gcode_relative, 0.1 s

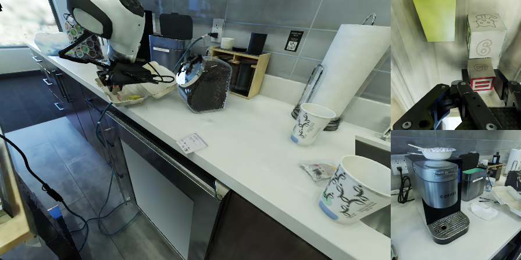R 476 -13 47, -1 59 -81, -99 10 8, 36. Camera 208 -676 302, 64 52 -57, 66 -74 7

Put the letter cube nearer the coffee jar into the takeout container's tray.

G91 G1 X-0.4 Y-1.5 Z3.2 A-0.1 B0.1 C0.0 S44.8
